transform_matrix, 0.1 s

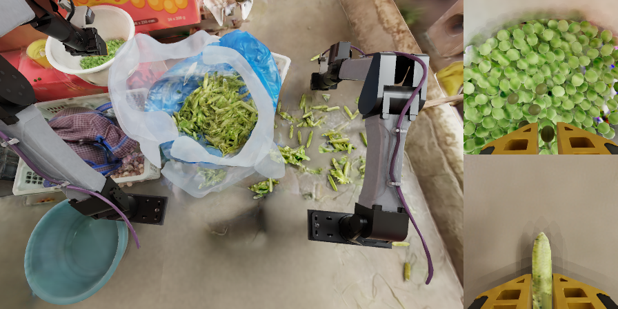R 589 -315 26, 45 2 -89, 5 -100 1, 10. L 482 482 280, 42 4 -91, 13 -99 2, 9. Camera 25 -16 737, 28 7 -96, 9 -99 -5
right matrix: 0.891 0.049 0.451 0.589 0.047 -0.999 0.015 -0.315 0.451 0.008 -0.892 0.026; gripper: 0.010
left matrix: 0.897 0.129 0.422 0.482 0.125 -0.991 0.037 0.482 0.423 0.020 -0.906 0.280; gripper: 0.009

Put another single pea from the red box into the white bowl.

right matrix: 0.890 0.065 0.451 0.587 0.059 -0.998 0.027 -0.314 0.451 0.002 -0.892 0.017; gripper: 0.008
left matrix: 0.895 0.145 0.422 0.483 0.131 -0.989 0.060 0.485 0.427 0.002 -0.904 0.280; gripper: 0.007
